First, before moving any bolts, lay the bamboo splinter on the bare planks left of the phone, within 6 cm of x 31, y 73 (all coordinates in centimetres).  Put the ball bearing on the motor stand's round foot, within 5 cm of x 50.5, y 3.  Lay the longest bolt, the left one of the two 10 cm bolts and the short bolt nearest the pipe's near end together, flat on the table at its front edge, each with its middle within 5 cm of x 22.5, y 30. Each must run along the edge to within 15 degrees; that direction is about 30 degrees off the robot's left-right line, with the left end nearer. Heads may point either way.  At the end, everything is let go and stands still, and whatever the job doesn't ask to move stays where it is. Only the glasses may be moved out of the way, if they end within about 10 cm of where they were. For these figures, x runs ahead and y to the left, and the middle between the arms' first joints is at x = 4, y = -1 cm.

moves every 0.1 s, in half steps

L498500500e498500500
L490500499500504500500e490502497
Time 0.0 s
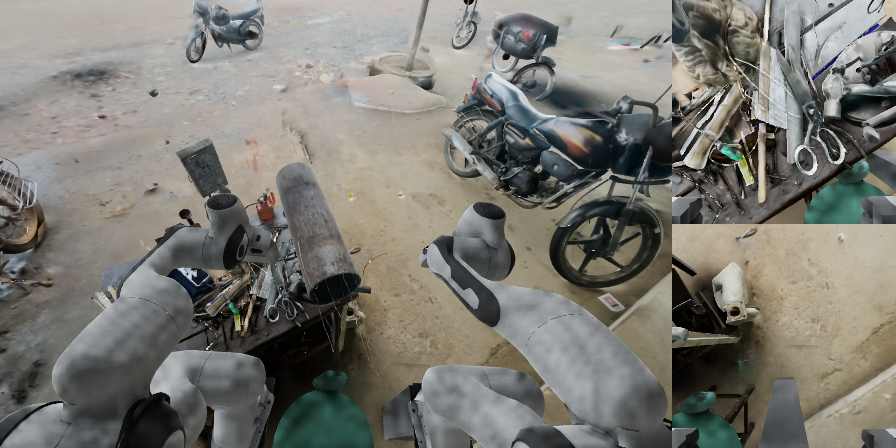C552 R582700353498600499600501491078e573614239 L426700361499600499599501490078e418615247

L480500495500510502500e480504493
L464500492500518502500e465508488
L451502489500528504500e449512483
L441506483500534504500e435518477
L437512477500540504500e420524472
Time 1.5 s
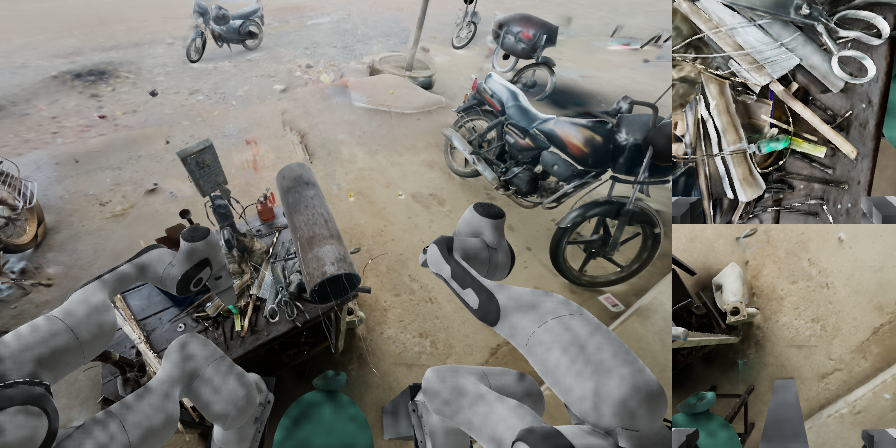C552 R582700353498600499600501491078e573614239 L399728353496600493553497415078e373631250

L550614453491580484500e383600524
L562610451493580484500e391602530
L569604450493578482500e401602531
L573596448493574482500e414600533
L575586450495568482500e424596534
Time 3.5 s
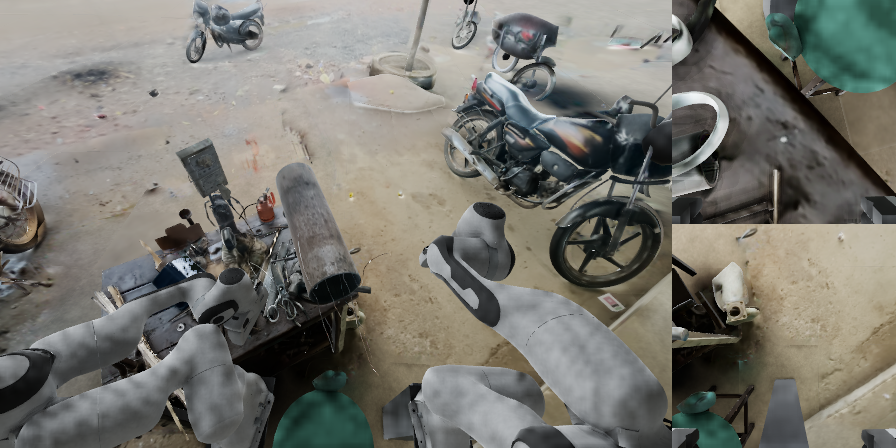C552 R582700353498600499600501491078e573614239 L421761336504599485471487405078e347658264

L496500498
L496500498
L496500498
hold
hold
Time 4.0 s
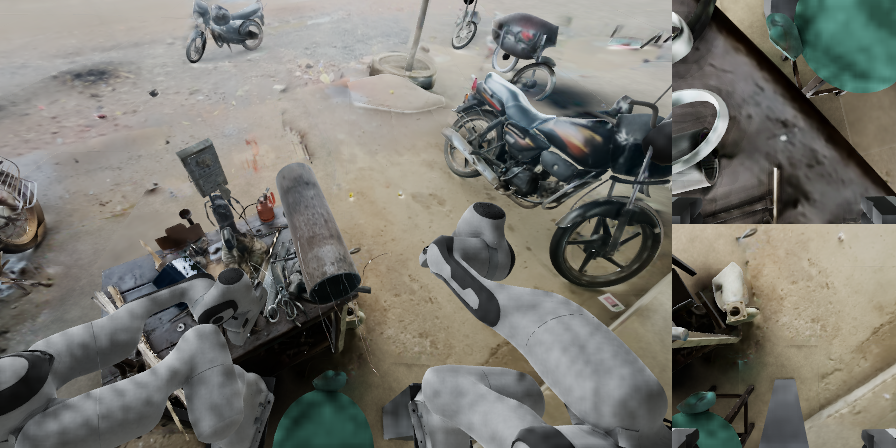C552 R582700353498600499600501491078e573614239 L421761336504599485471487405078e347658264

hold
hold
hold
L498502500500500502460
L498504500500500502460
L498504498500498502460
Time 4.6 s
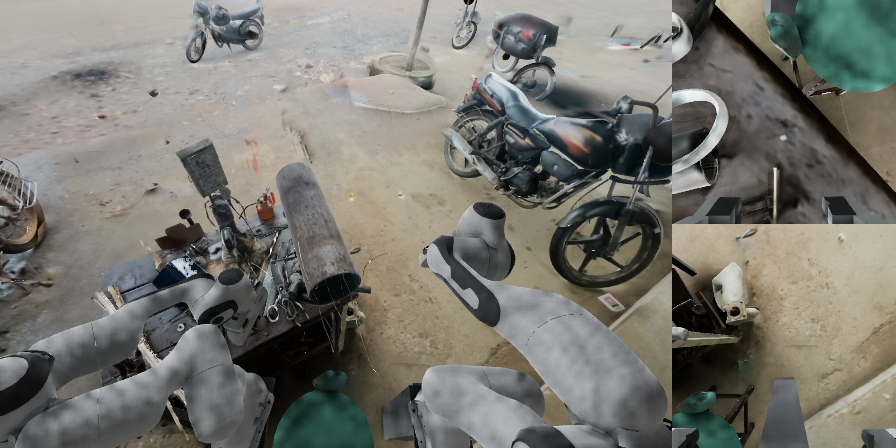C552 R582700353498600499600501491078e573614239 L421761336504599485471487405029e347658264

L498506498500498502478
L498508496
L498510496500496502500
L500510496
L500510496500494502500
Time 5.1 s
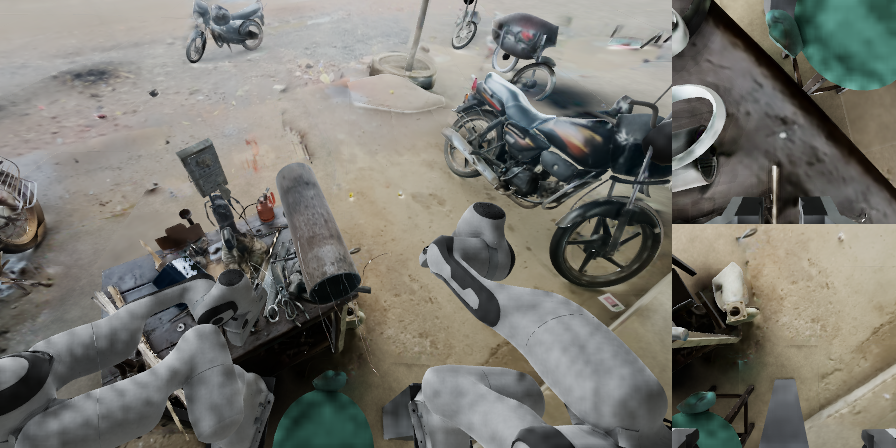C552 R582700353498600499600501491078e573614239 L420762336504599486471487405017e347659263

L502512496502494502500
L502514498504492502500
L504520498506492502500
L506524500508492502500
L506530500510494501500
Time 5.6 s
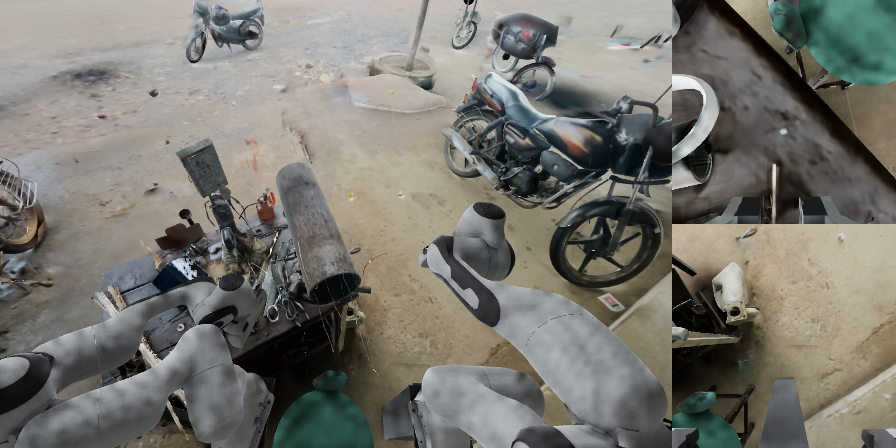C552 R582700353498600499600501491078e573614239 L420765336502599490471491405017e346660263

L506530500510494503500
L508524500508494502500
L508520502506494502500
L506520504506494502500e500476542
L506522504508494504500e500476544
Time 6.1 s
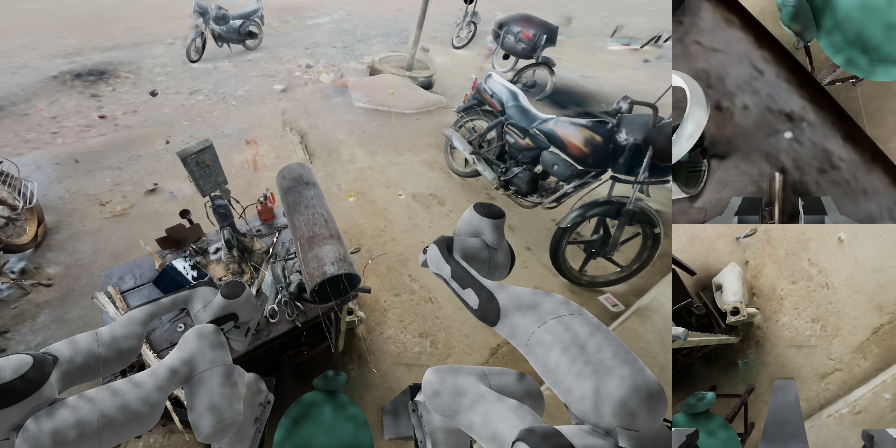C552 R582700353498600499600501491078e573614239 L420769336502600495472496404017e345661264

L504524502508494504500
L500526500506496504500
L498520500504496504500
L496514502
L494508504500494502500
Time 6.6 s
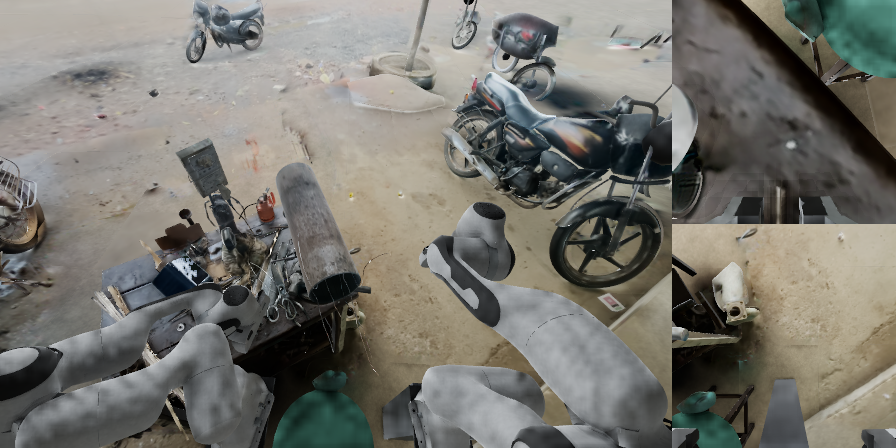C552 R582700353498600499600501491078e573614239 L421771336501600499472499404017e345662266

L494508504500494502500
L494508504500494502500
L492508504
L492506504e506470532
L492506502
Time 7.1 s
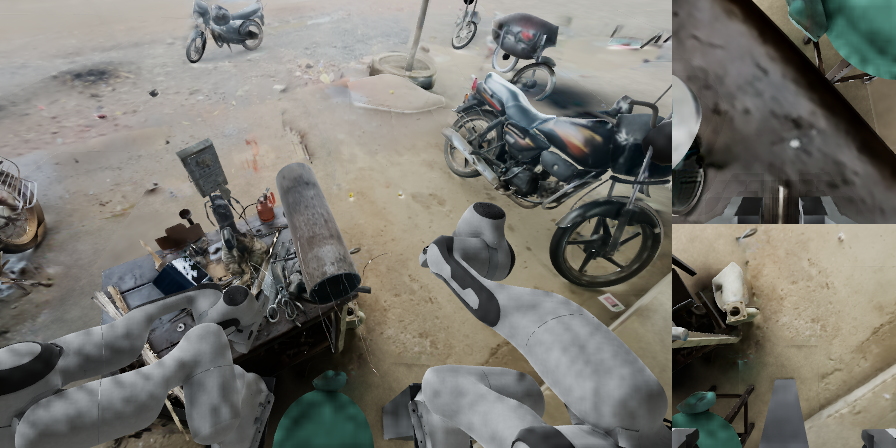C552 R582700353498600499600501491078e573614239 L421772336500600499474499403017e345660268

L496504500
hold
hold
hold
hold
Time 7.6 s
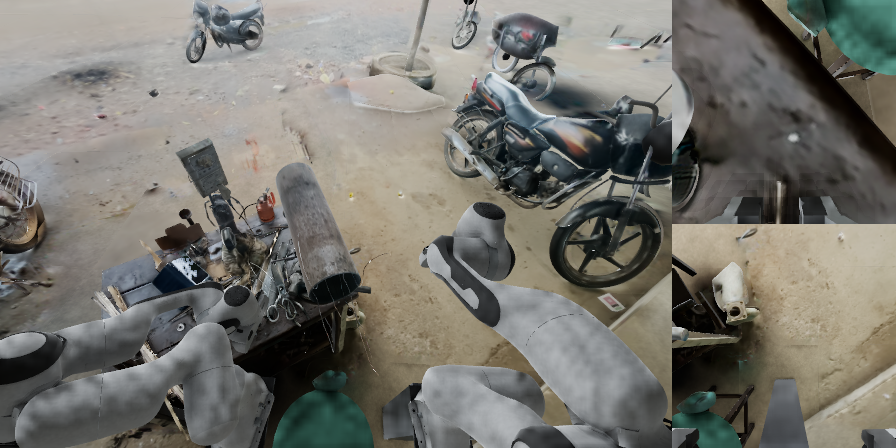C552 R582700353498600499600501491078e573614239 L420772336499600499474499403017e346657271

hold
hold
L502498502
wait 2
L504500502
L506504502
L508506502500502498500
L508508502
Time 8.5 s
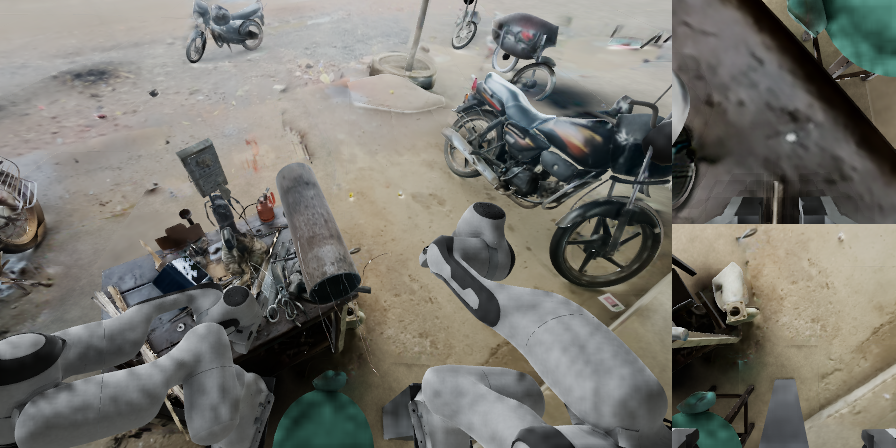C552 R582700353498600499600501491078e573614239 L420773336499600498475498403017e346657271

L508510504e495504520
L506510506e497502524
L506512508
L502512508
L500512508
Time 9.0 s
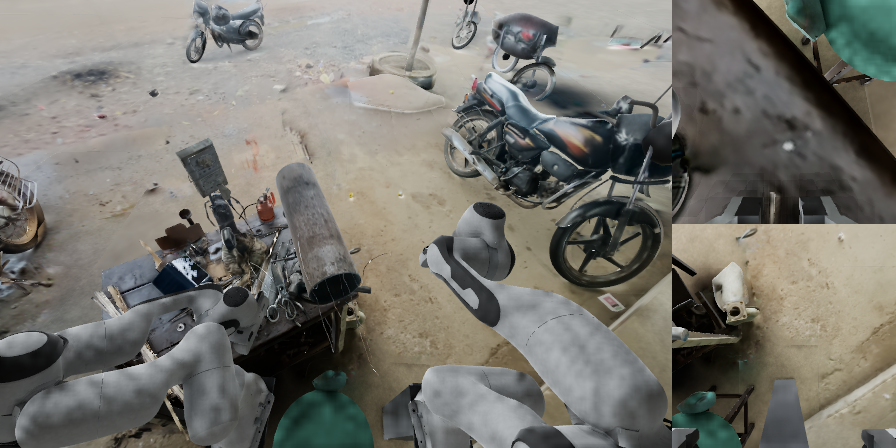C552 R582700353498600499600501491078e573614239 L421774335501600498475498403017e345658271

L500512508
L500510508e500492530
L500508508e502492530
L501506510
L498506508
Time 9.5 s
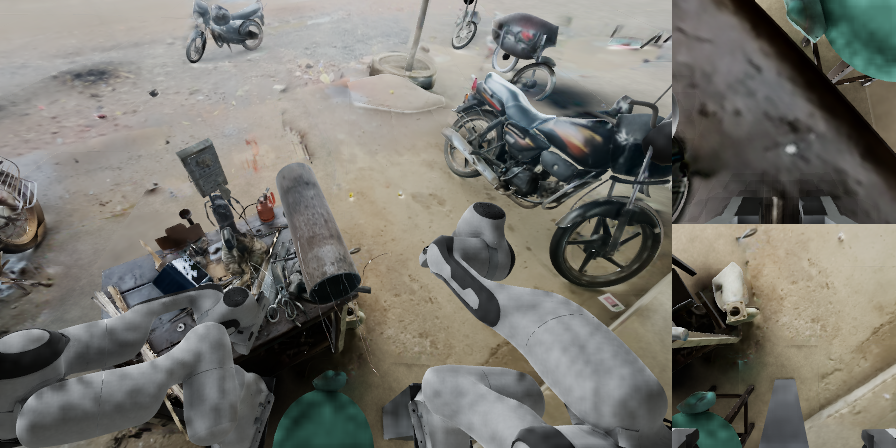C552 R582700353498600499600501491078e573614239 L421774336502600498474498403017e345658273

L498504506
L498504504
L498502502
L496502500
L496502498
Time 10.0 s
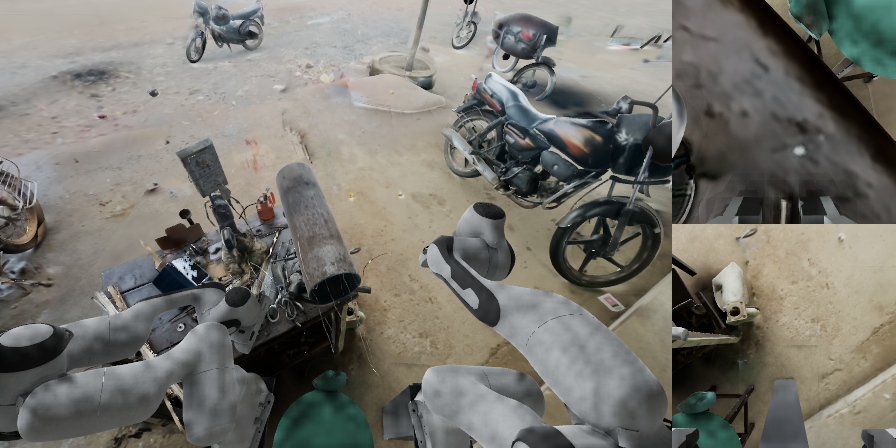C552 R582700353498600499600501491078e573614239 L422775336500600499474499403017e345658275

L496502498
L496502498
L496502498
L496502498
L496502498
L496502498
L496504498
L496506498
L496506498
L496506498
L496506498
L496506498
L496506498
L496506498
L496506498
L496506498
L496506498
L496506498
L496506498
L496506498
L496506498
L498504498
L500502500
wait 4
L500502500500502502495
L500502500500502502495
L500502500500502502495
L500502500500500500495
L498502498498500500495
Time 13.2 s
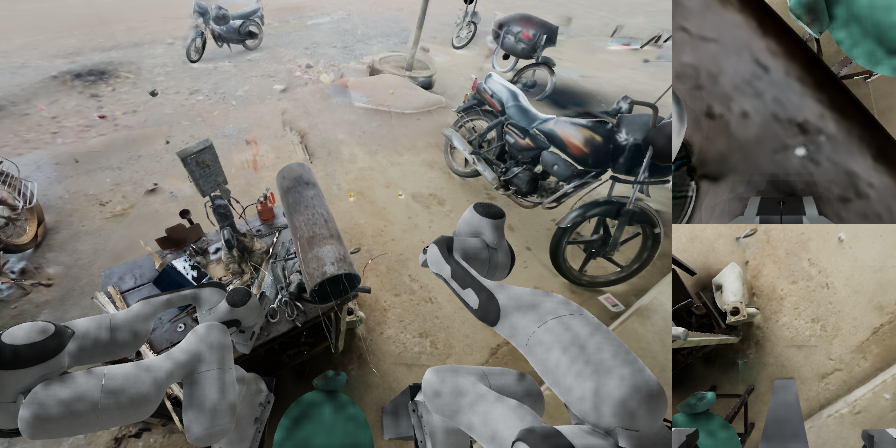C552 R582700353498600499600501491078e573614239 L422775337500600499473499404001e345657276

L498498498
L498498498
L498498498
L498498498
L498498498
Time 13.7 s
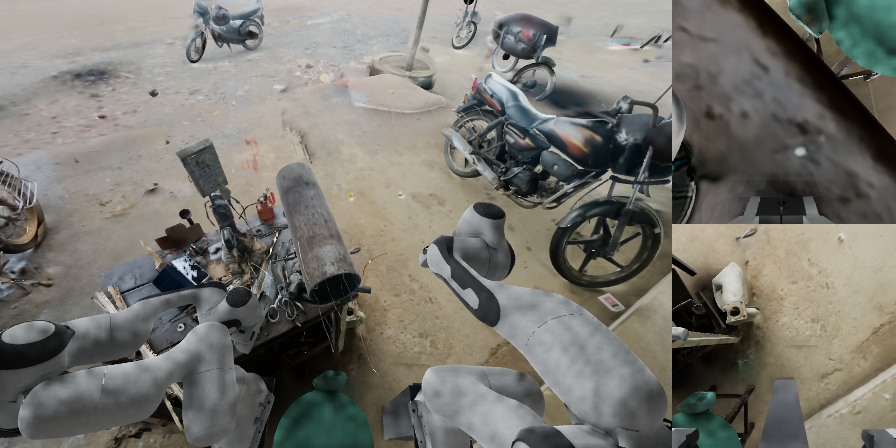C552 R582700353498600499600501491078e573614239 L422775337500600499473499404001e345657276

L498498498
L498498498
L498498498
L498498498
L498498498
L498498498
L498498498
L498498498
L498498498
L498498498
L498498498
L500492496
L502484496
L510484491
L517484487
L523486481e509480512
L529488476e509480518
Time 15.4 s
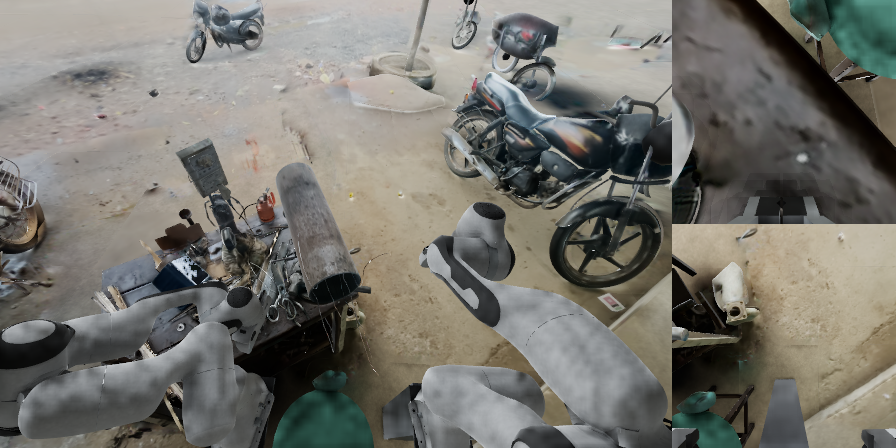C552 R582700353498600499600501491078e573614239 L423774336500600500473500404001e345657277

L529488476
L525490477
L515464479484500499500
L507438480470500494500
L497442484474502495500e533436474
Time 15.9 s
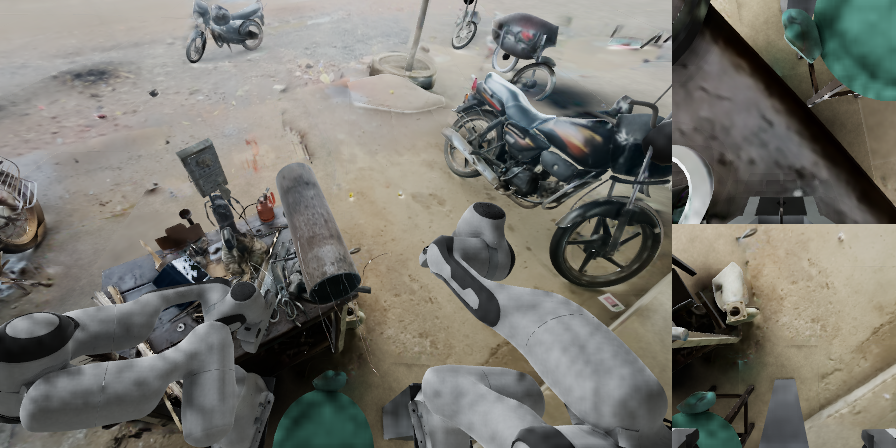C552 R582700353498600499600501491078e573614239 L429769335504600492475493403001e346655281

L485460485484504501500e529446472
L483482479492504502500
L491492474494504500500
L497492476494504498500
L499490478494504498500
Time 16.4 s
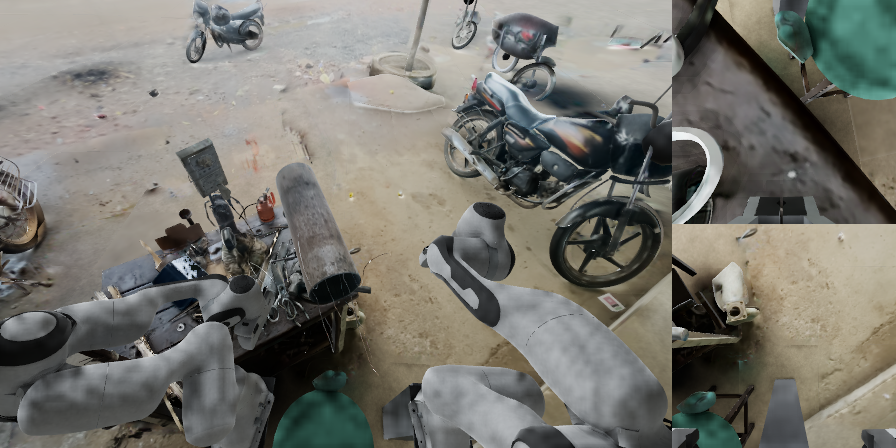C552 R582700353498600499600501491078e573614239 L427767335503599488475489404001e349650280

L499492484
L497494488
L496498494
hold
hold
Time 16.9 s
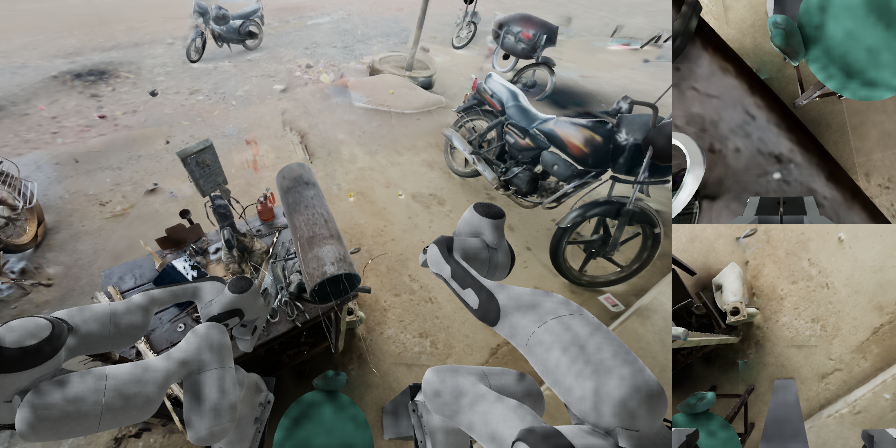C552 R582700353498600499600501491078e573614239 L427766333503599487474488404001e350648277

hold
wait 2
L488474505488496497500
L476448507476490495500
L437438521474480499500
L402438533478470503500
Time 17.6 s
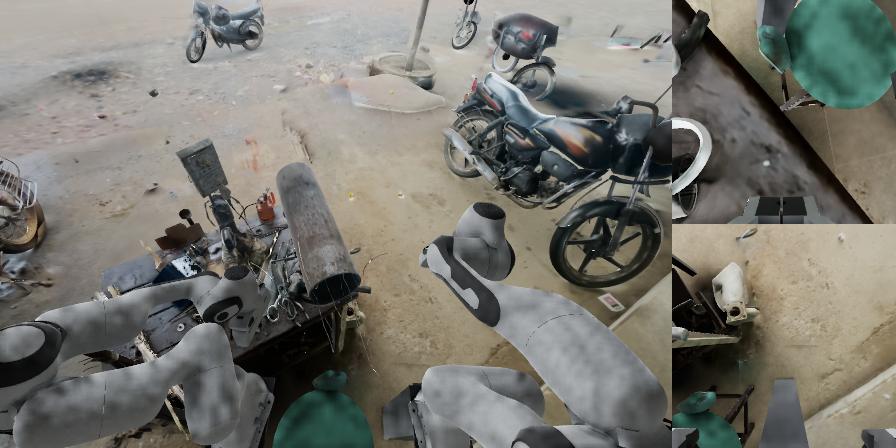C552 R582700353498600499600501491078e573614239 L423759333505597475479476405001e352646272

L364458543488460509500
L340474546497452512500
L324486551503448516500e520504421
L318492552503448518500e515504443
L317494554505448522500
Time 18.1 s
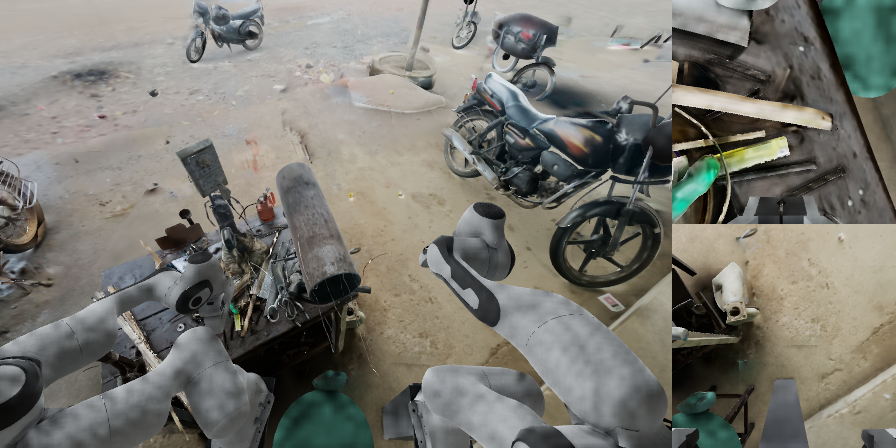C552 R582700353498600499600501491078e573614239 L394754342505597474510474404001e357644257

L315496558505448524500
L313502556505448526500
L311504554503446528500
L308510550503446528500
L308516550505448526500
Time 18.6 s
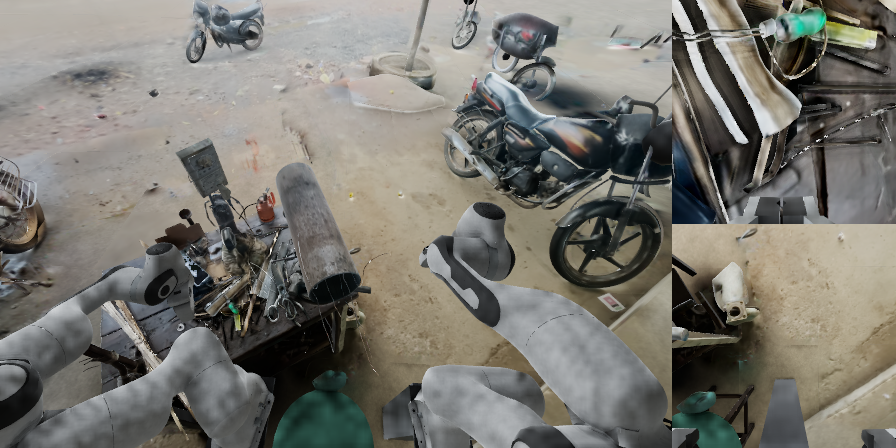C552 R582700353498600499600501491078e573614239 L360752350501598478542480412001e357643257

L310524546505452522500
L312532542505454518500
L324544535507458514500
L337556531509462512500
L367572525512468507500
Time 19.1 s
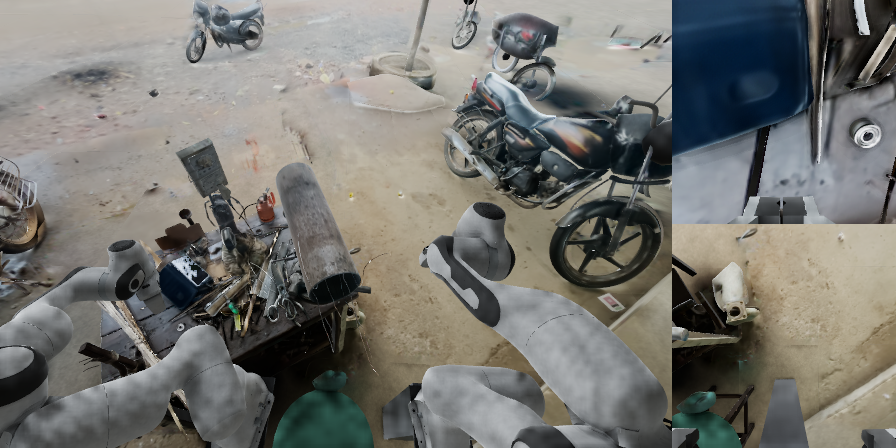C552 R582700353498600499600501491078e573614239 L327754355496598481564487424001e354646262

L395586522516474503500
L431596520518480497500
L455604518518484495500
L475598517518488493500
L489592517516490495500
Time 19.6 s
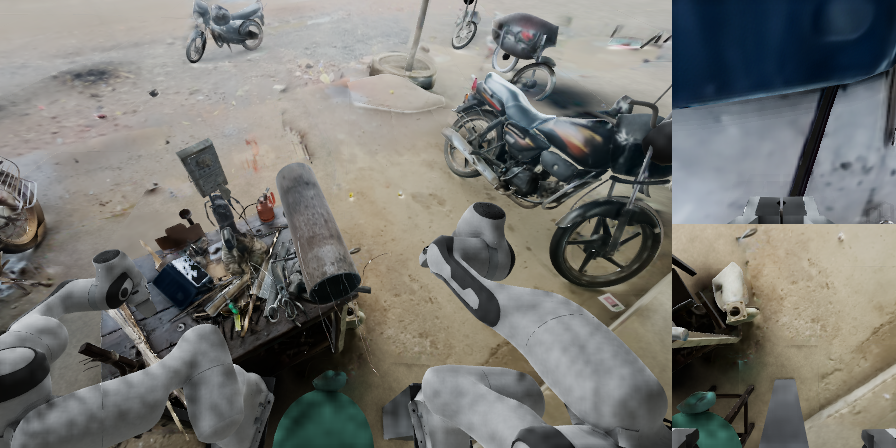C552 R582700353498600499600501491078e573614239 L315764356497599488570493429001e349654263

L495578514512492495500
L499566512508492498500
L499554512506492500500
L499548510504494500500
L499544510504494500500
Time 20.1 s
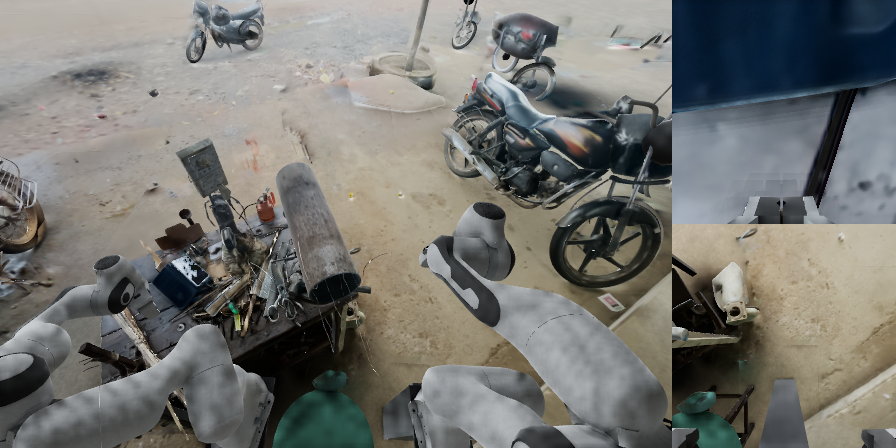C552 R582700353498600499600501491078e573614239 L315768357499600492570495429001e347659262

L496542508504494500500
L496542508504494500500
L498542508504494500500
L498542508504494500500
L502538508
L505530510
L504518508
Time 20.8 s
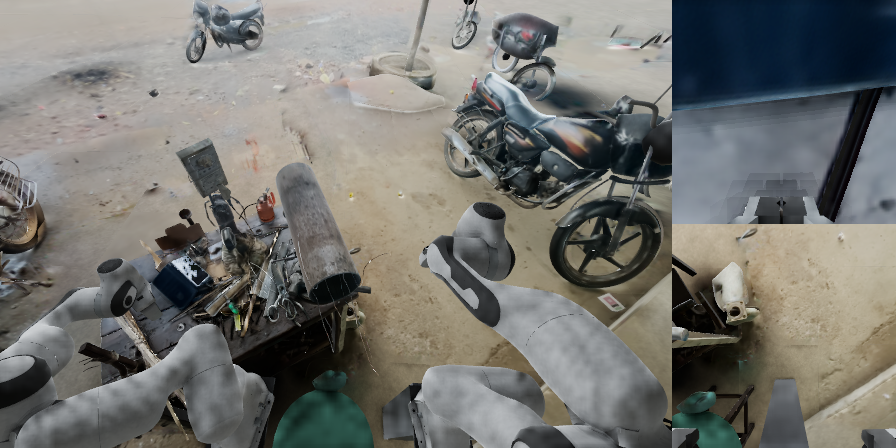C552 R582700353498600499600501491078e573614239 L315773358499600493572496431001e345663262

L502506506
hold
L498492496
L498490496
L500490496
L500490496
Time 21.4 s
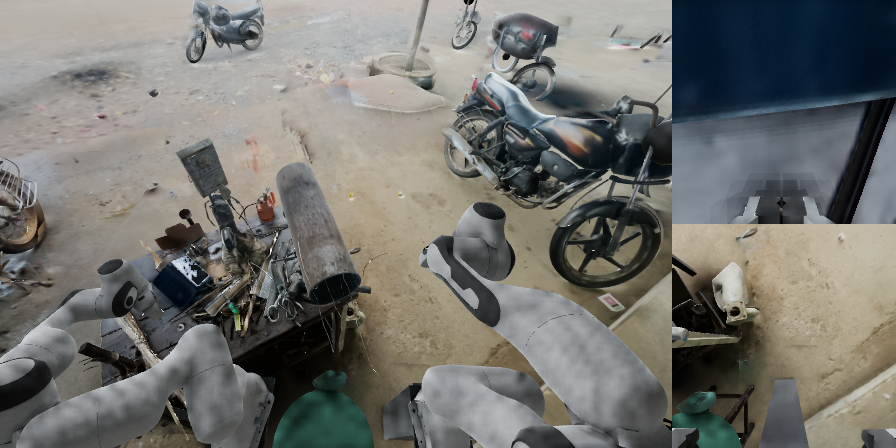C552 R582700353498600499600501491078e573614239 L315775359500600494573496431001e345665262

L500492494
L500492494
L500494492
L500494492
L502496492
L504498494
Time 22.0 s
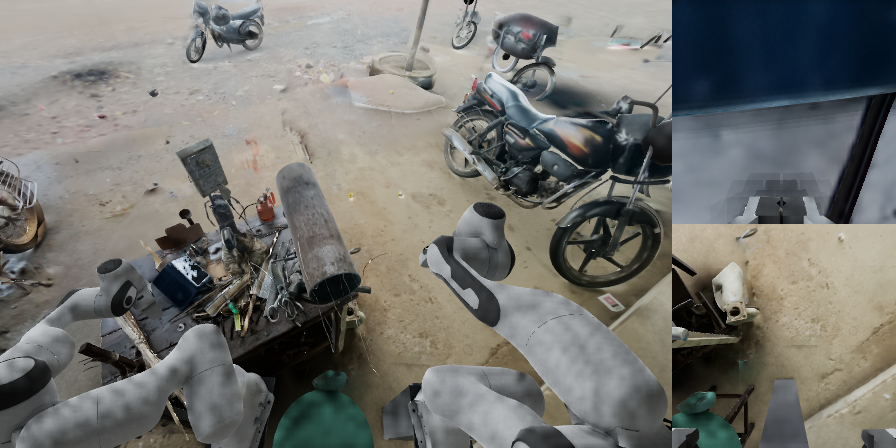C552 R582700353498600499600501491078e573614239 L314774358499600494573496431001e345664262

L506500496
L508500496
L506502498
L504502498
hold
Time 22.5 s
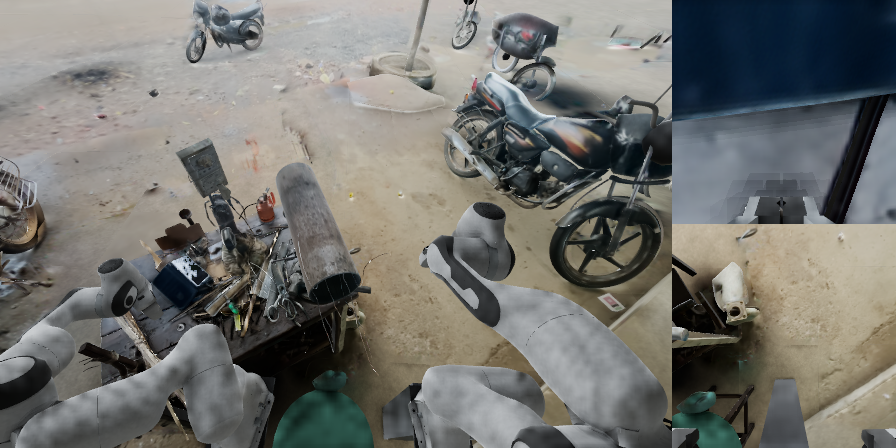C552 R582700353498600499600501491078e573614239 L315773358499600494572496431001e345664262

hold
hold
L500500498498500500540
L500500498498500500540
L500500498500500500528
L500500500500500500506
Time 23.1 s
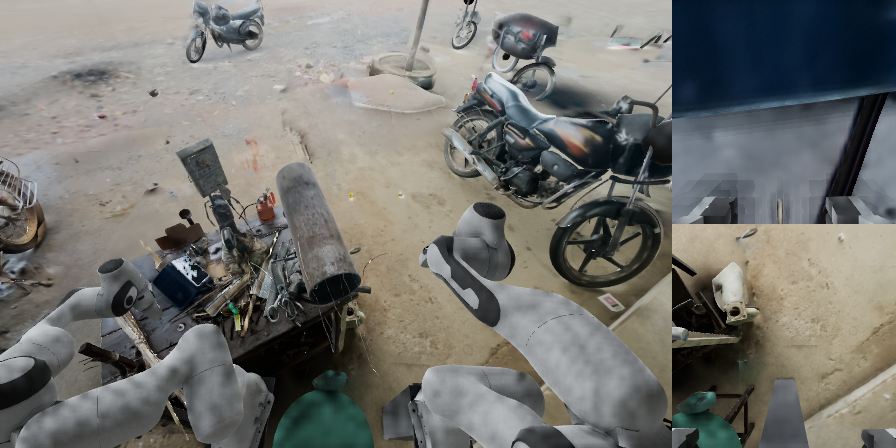C552 R582700353498600499600501491078e573614239 L315774358499600493572496431043e345664262

hold
hold
hold
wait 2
L506476496496492502500
L512454491494484504500
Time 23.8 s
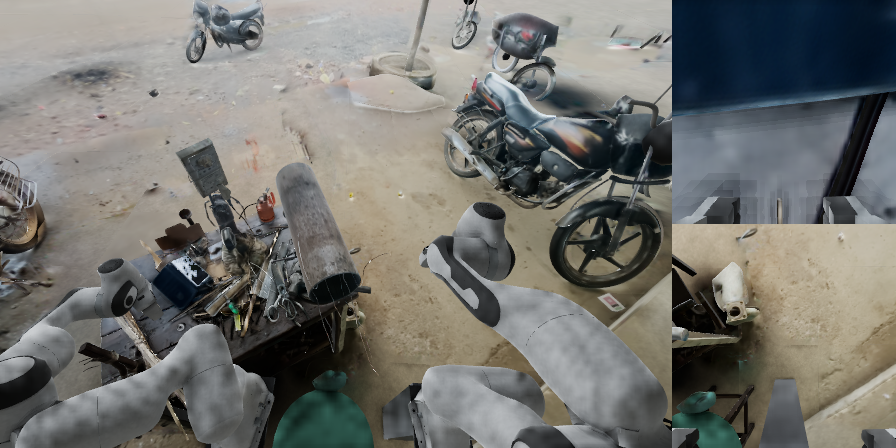C552 R582700353498600499600501491078e573614239 L315773358499600493574496432041e346662262

L537436476488472509500
L560424463485466511500
L589432443481460513500
L608444428479458515500
L616464422481462513500
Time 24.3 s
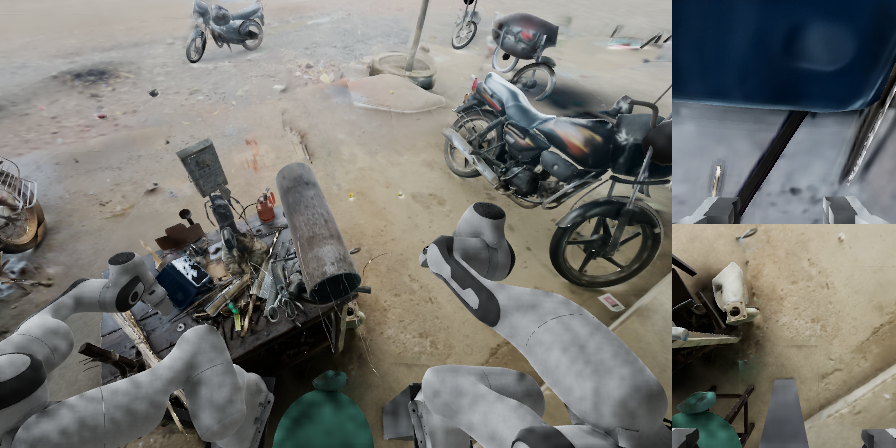C552 R582700353498600499600501491078e573614239 L327763351494598483588497452041e351651260

L614478420483466511500
L600494429488474509500
L587504439490480507500
L566514458496486504500
L547522474498490504500
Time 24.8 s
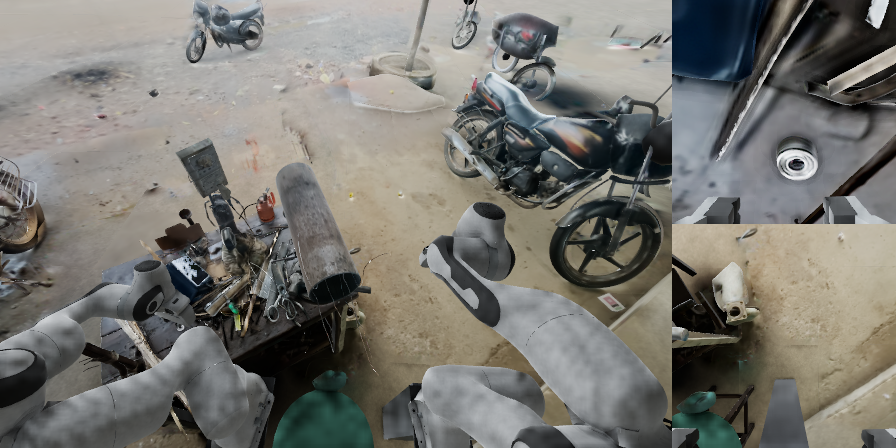C552 R582700353498600499600501491078e573614239 L346764337494596472594497467041e358641259

L524530491502496504500
L506536502504500504500
L497534510506502504500
L495530518508502502500
L495522524508502502500
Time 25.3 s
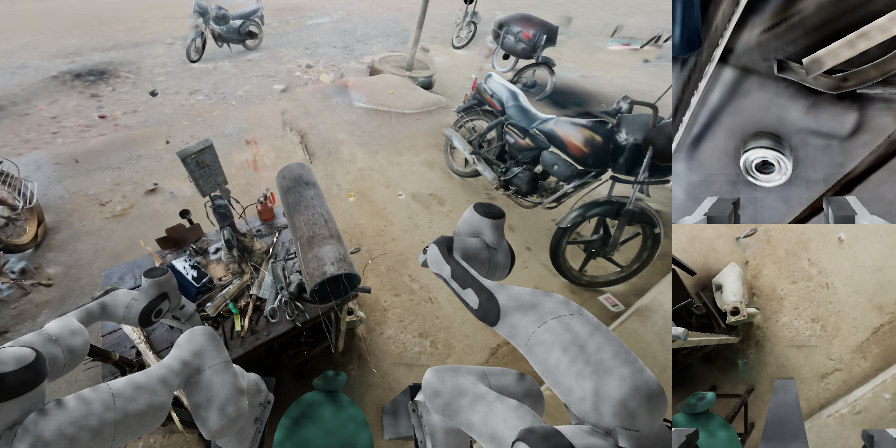C552 R582700353498600499600501491078e573614239 L349769333493595470595498469041e357642260

L493516526508502502500
L493512528508502500500
L491510528508502500500
L491508528508502500500
L491508528508502500500
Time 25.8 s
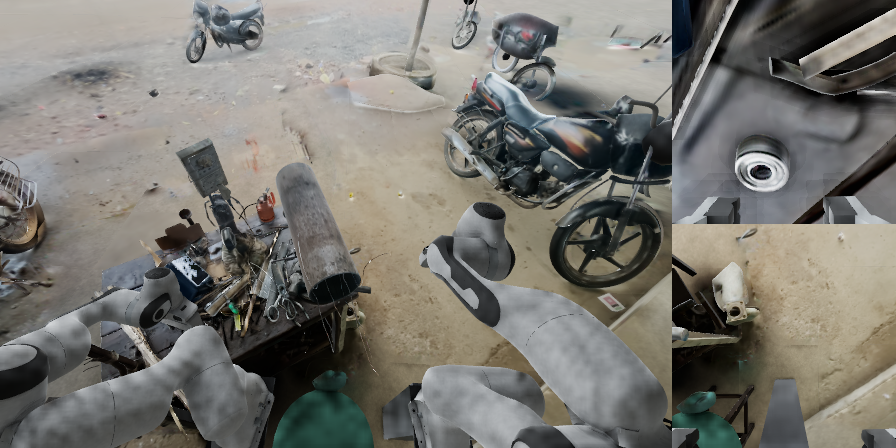C552 R582700353498600499600501491078e573614239 L349770333492595470595498469041e357642260

L491508528508502500500
L491508526508502500500
L495508520506500498500
L499506512
L500506506
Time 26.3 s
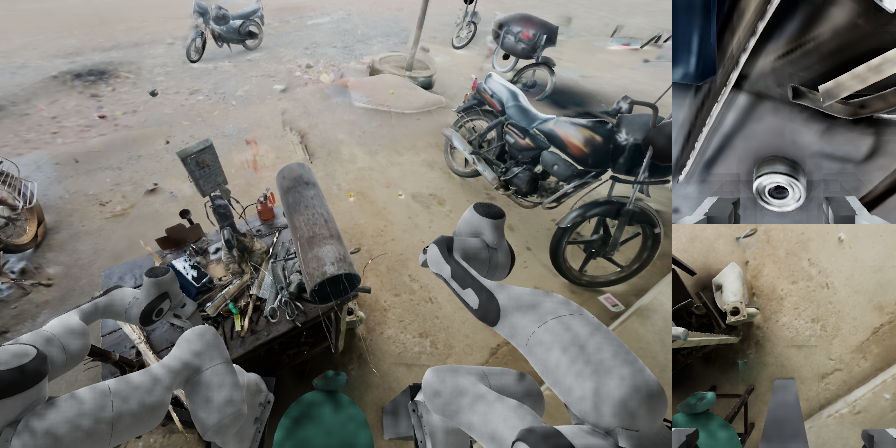C552 R582700353498600499600501491078e573614239 L348771337492596473595499468041e355644261

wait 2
L500498496
L500496494
L498494494
L498494494
L498494494
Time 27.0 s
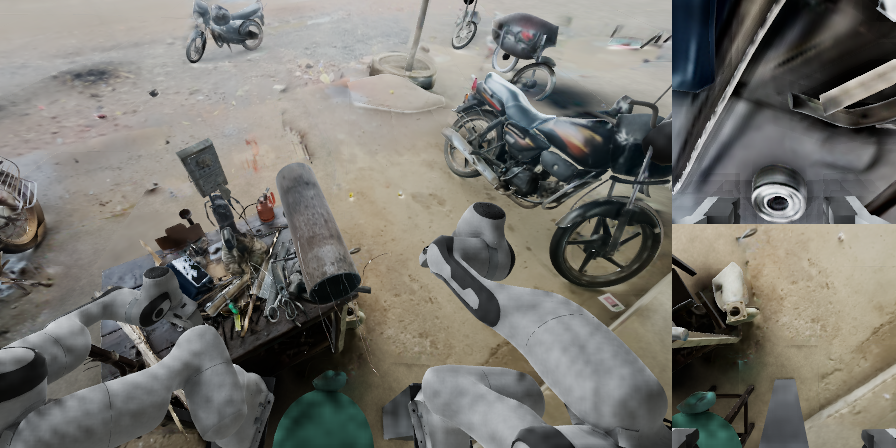C552 R582700353498600499600501491078e573614239 L348771337493596474595498469041e355645260

L498494496
L500494496
L500494498
L502496498
L502498498
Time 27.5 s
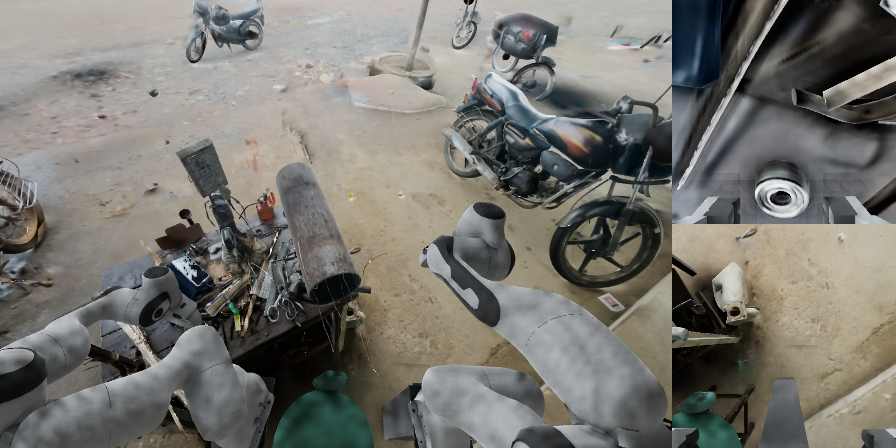C552 R582700353498600499600501491078e573614239 L348771337492596474595499469041e355645260

L502498498
L502498496
L500504498
L500508498500504500500
L498512498
L498516498
L500518498
L502518500
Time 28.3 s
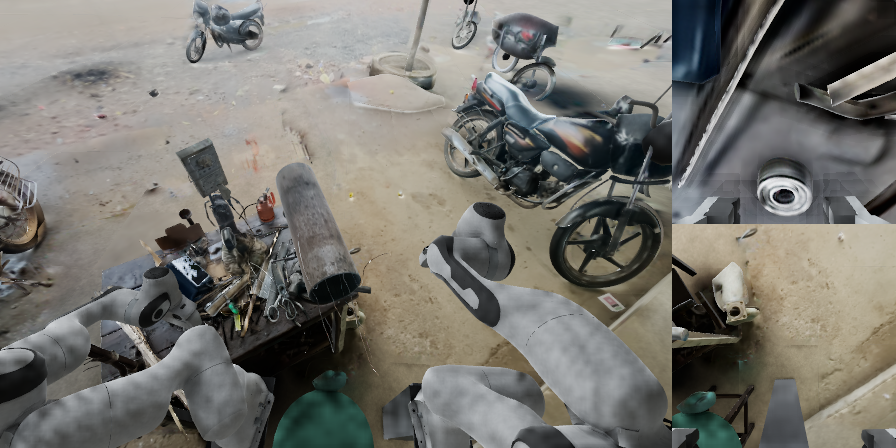C552 R582700353498600499600501491078e573614239 L347771336491596473595500468041e355645260

L502516502
L504514504
L504514506
L504514506
L504514506
L504512506
L502508508
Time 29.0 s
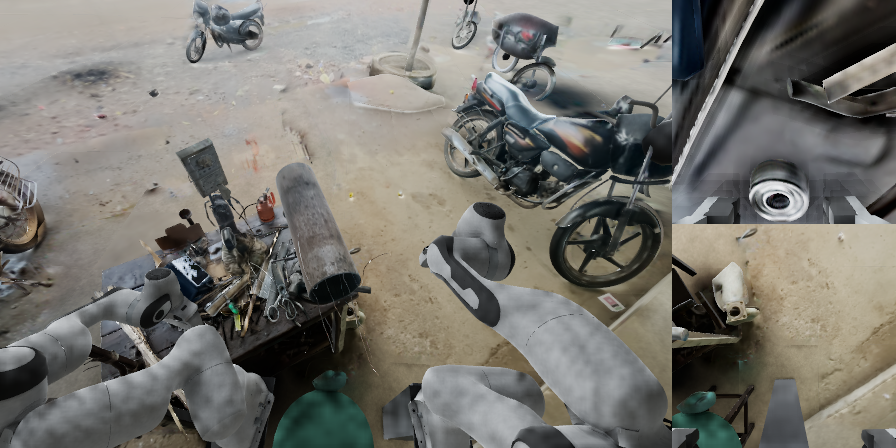C552 R582700353498600499600501491078e573614239 L348773336491596472594499467041e354646260

L498506508
L496504508
L494502506
L496502504
L496500504
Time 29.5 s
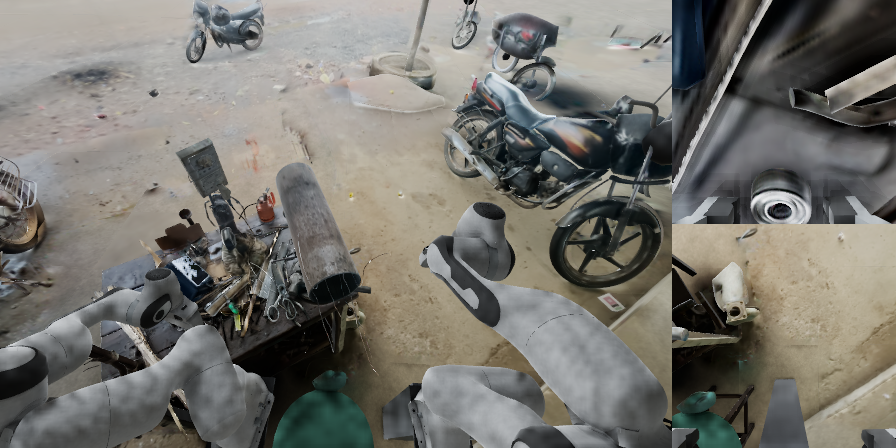C552 R582700353498600499600501491078e573614239 L348773337492596474594499467041e354646261

hold
hold
hold
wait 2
R500500500500500500495 L500500498498502500495
R500500500500500500495 L500500498498502500495
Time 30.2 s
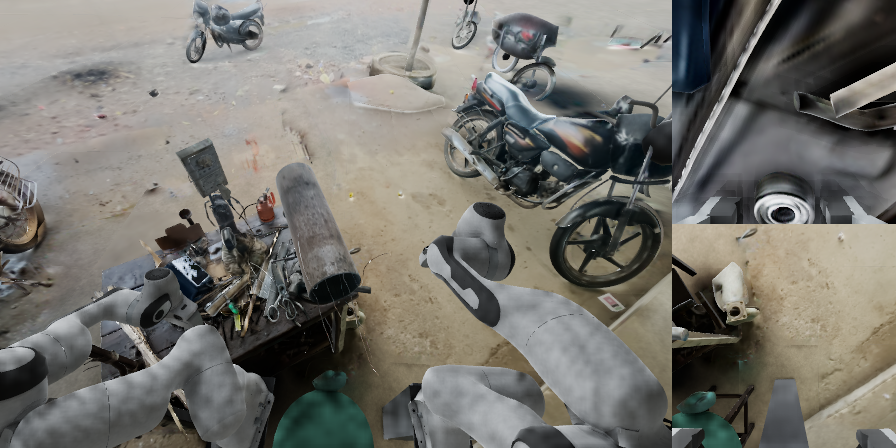C552 R582700353498600499600501491071e573614239 L347774337492596474594499467035e353647261

R500500500500500500491 L500500498498502500491
R500500500500500500491 L500500498498502500491
R500500500500500500491 L500500498498502500491
R500500500500500500496 L500500498500500500491
R500500500500500500493 L500500498500500500495
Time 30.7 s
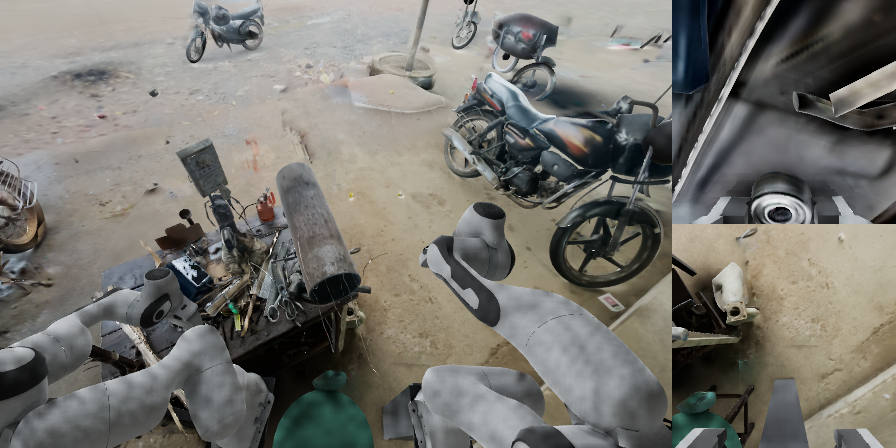C552 R582700353498600499600501491050e573614239 L347774337492596474594499466028e353647261

L500500498500500500495
L500498498500500500495
L500498498500500500506
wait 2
R488470507513490513500 L508468502498500494500
R479438513525480527500 L516438505497502486500
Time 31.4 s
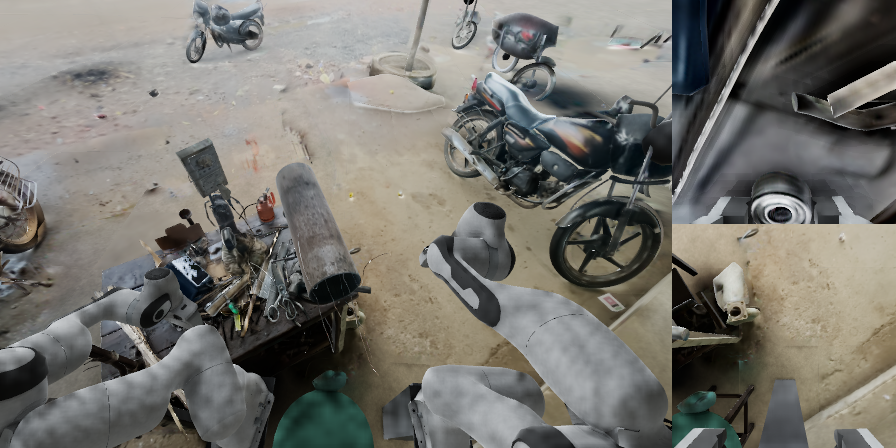C552 R581699354497600500600503493052e574615238 L348773338493596474594497466028e354646260

R467408518538470538500 L545412512495502472500
R461388518544466546500 L569396514492502464500
R457380514549464548500 L609398516489504450500
R455382512549464548500 L643406519489506441500
R453384512549464548500 L669412523488508433500
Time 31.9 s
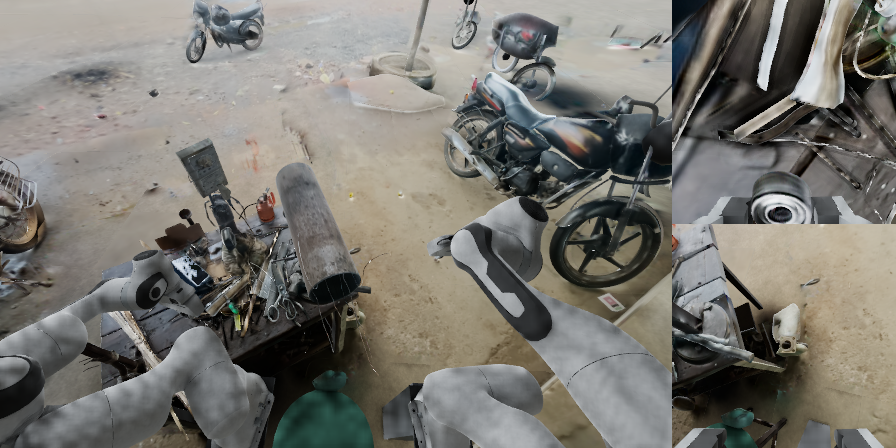C552 R576681358469593520595527517052e583620229 L363756342519593469588470464028e356644258

R453386514547464548500 L684416528488508427500
R455386514547464548500 L684408534490504424500
R457386516547464548500 L678400539490502424500
R457386516547464548500 L660378538488496431500
R459386516547464548500 L640358537487490437500
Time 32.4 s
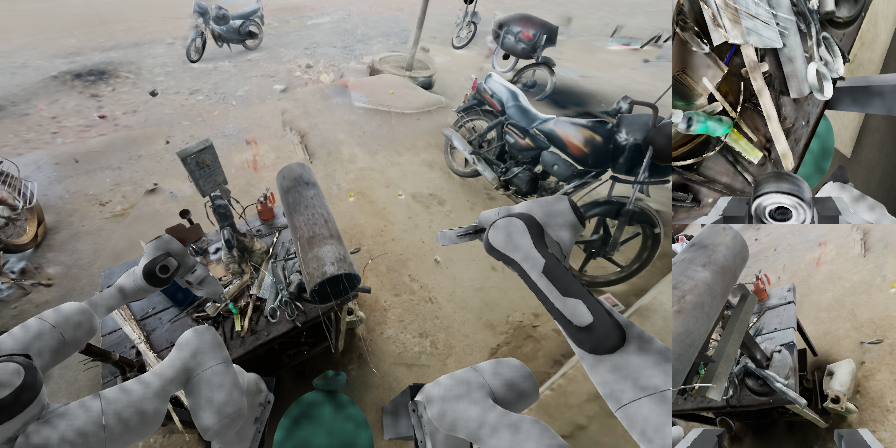C552 R569662361439572533577543547052e597626224 L395738348555574462566433465028e352649260

R455386516547464548500 L618338536485484445500
R453388514547464548500 L606326535482480453500
R445394513545466548500 L602318531480478457500
R437400511543466548500 L602316529478478457500
R424410510542466546500 L602316527478478457500
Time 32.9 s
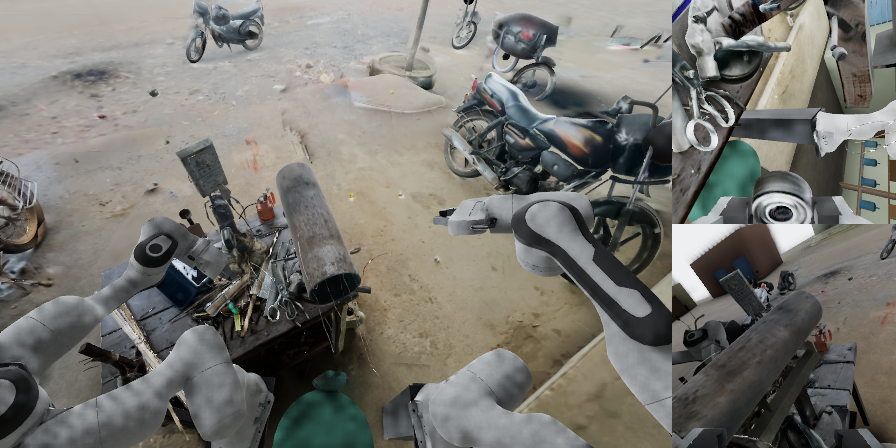C552 R559644364416543533551544574052e614631229 L414707355579550464545414477028e349654260

R416418510540468546500 L603318525476480457500
R404426509540470544500 L603318525476480457500
R396432507538470544500 L606318529476480457500
R392436508538470542500 L608318530476480457500e472550532
R390438508536470542500 L608320528476480457500e472548540
